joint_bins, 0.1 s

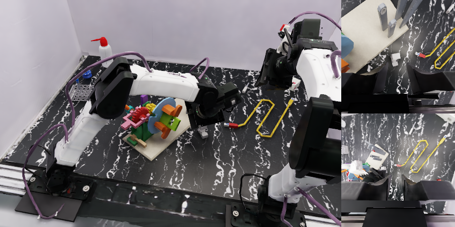R joints -3 74 71 -43 -19 4, 333 -267 234, 67 28 -68, 13 -96 -27, 33. L joints -62 131 110 -53 -40 -81, 300 -102 69, 67 10 -73, 34 -92 19, 58. Camera -351 -97 716, 71 13 -69, 18 -98 0

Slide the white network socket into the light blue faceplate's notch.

128 128 128 128 128 128 95 129 131 132 126 128 128 165
